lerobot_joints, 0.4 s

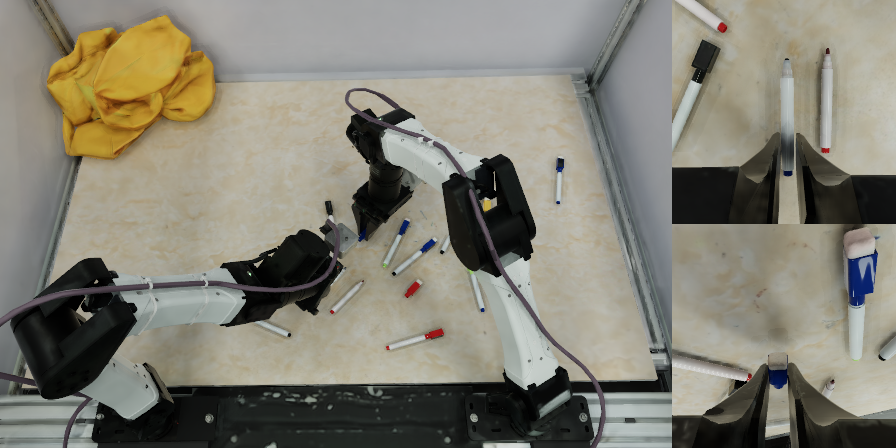R joints 30 133 107 -68 -4 73, 344 -54 32, -10 4 -99, -69 -72 4, 12. L joints -54 88 39 2 -8 -7, 223 29 46, 49 -47 -74, -69 -73 0, 8. Camera -162 -22 975, 48 3 -87, 0 -100 -3
{"right_j1.pos": 30.1, "right_j2.pos": 132.7, "right_j3.pos": 107.4, "right_j4.pos": -68.1, "right_j5.pos": -4.0, "right_j6.pos": 73.1, "right_grip.pos": 14, "left_j1.pos": -54.0, "left_j2.pos": 88.1, "left_j3.pos": 38.8, "left_j4.pos": 1.9, "left_j5.pos": -7.6, "left_j6.pos": -7.1, "left_grip.pos": 9}

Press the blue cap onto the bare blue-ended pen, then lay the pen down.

{"right_j1.pos": 31.9, "right_j2.pos": 122.3, "right_j3.pos": 94.3, "right_j4.pos": -63.9, "right_j5.pos": -4.0, "right_j6.pos": 77.7, "right_grip.pos": 0, "left_j1.pos": -53.9, "left_j2.pos": 89.0, "left_j3.pos": 40.9, "left_j4.pos": 2.0, "left_j5.pos": -7.8, "left_j6.pos": -7.0, "left_grip.pos": 0}
